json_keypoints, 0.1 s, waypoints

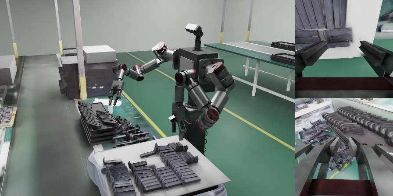R 545 -167 162, 44 66 -60, 80 -60 -7, 25. L 314 463 159, 0 -2 -100, -1 -100 2, 82. Camera 930 1680 888, -32 -88 -34, -94 34 0
{"right": {"points": [491.4, -246.3, 234.2, 526.8, -153.5, 163.3, 562.8, -180.5, 160.2]}, "left": {"points": [313.6, 464.6, 279.2, 313.2, 411.6, 160.1, 314.1, 513.6, 158.4]}}

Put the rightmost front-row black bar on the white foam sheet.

{"right": {"points": [492.2, -246.9, 235.2, 528.5, -154.5, 164.3, 563.5, -181.0, 161.3]}, "left": {"points": [313.5, 465.2, 278.9, 312.9, 412.1, 159.8, 313.6, 514.2, 158.1]}}
